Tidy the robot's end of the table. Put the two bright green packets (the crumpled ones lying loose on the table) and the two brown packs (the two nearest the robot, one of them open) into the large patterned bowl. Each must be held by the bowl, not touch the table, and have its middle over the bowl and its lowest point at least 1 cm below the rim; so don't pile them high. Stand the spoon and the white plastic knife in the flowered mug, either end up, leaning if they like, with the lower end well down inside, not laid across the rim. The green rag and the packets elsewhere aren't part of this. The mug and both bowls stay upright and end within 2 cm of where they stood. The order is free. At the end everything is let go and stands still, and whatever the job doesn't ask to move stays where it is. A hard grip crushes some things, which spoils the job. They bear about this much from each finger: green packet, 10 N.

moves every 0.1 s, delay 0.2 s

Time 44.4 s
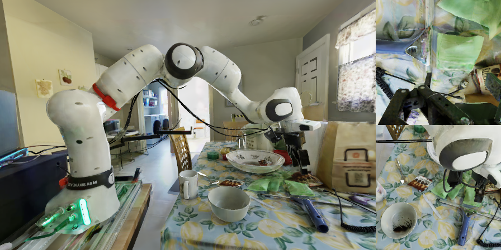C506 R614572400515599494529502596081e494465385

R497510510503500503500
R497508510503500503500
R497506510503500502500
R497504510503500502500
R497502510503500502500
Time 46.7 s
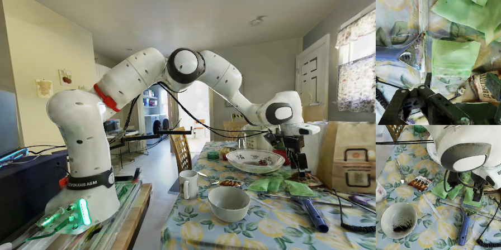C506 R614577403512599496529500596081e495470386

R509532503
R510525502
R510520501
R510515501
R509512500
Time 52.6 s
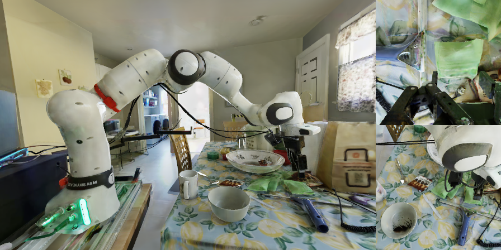C506 R614576403512599496529500596065e495469386

R504512505500495500512
R506518508500492500500
R508525510500490500500
R509530511501489500500
R510532509501492500500
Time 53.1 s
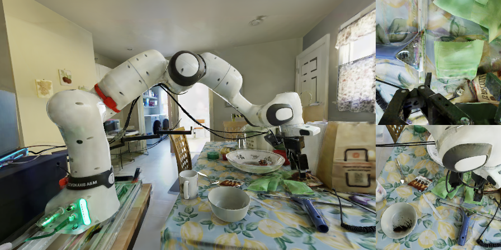C506 R614578404512599496524501597081e496472386

R510531506501495499500
R510525504502497499500
R510521503502498498500
R510517502502499498500
R510515502502499498500
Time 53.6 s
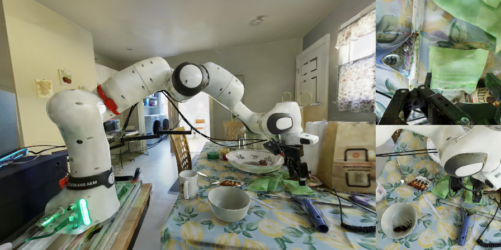C506 R615587406511599495518503598081e498479387

R509515501
R509514501
R508514500
R508514500
R508511500
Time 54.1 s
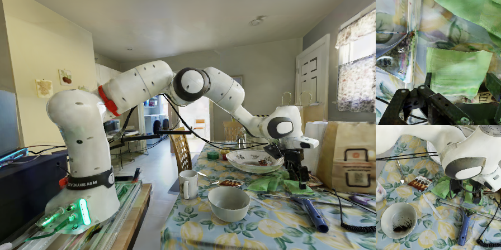C506 R616591406512599495518503598081e499482387

R507509501
R507507501
R506506501
R506505501
R505505501
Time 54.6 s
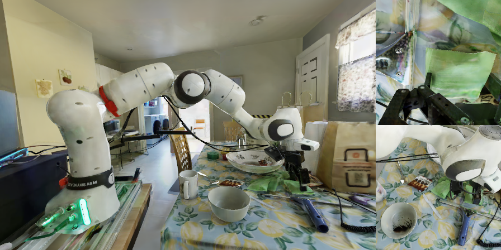C506 R616592406512599495518503598081e499485387

R505505500
R503504500
R502502500
hold
hold
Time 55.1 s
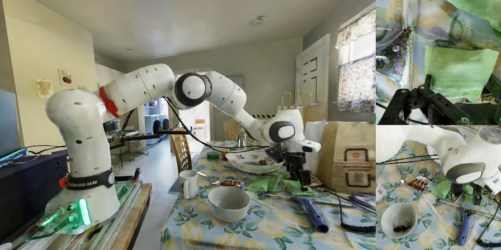C506 R618594406513599497517501598081e499486386

R499499502
hold
hold
hold
hold
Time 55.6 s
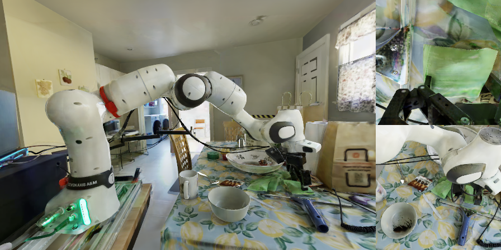C506 R618594406514599497517500599081e500486385

R499499499500500501484
R499499499500500501484
R499499499500500501487
R499499499
R498499499
R498499499
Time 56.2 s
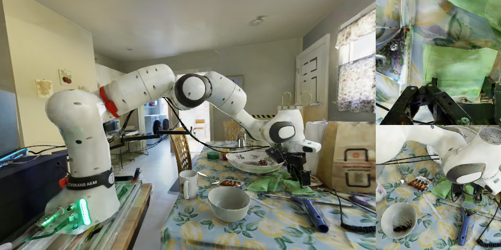C506 R618594406514599498517500599065e500486385

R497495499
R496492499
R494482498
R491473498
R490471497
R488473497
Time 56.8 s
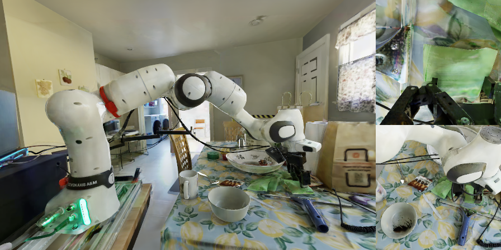C506 R619592406514599498517500599065e499485385

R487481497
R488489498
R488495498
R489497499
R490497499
